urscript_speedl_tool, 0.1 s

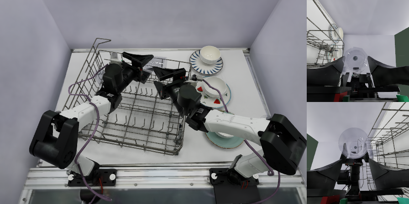R 16 584 461, -36 3 93, 4 100 -2, 88. L -16 584 528, 55 4 83, 1 -100 4, 73. Camera 856, 0 87 50, 100 0 0

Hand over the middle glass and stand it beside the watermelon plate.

speedl(in_tool([0.000, 0.000, 0.000, 0.00, 0.00, 0.00]), a=5) # right
rq_move(0) # right
speedl(in_tool([0.005, 0.000, 0.002, -0.02, 0.02, 0.02]), a=5) # left
rq_move(116) # left
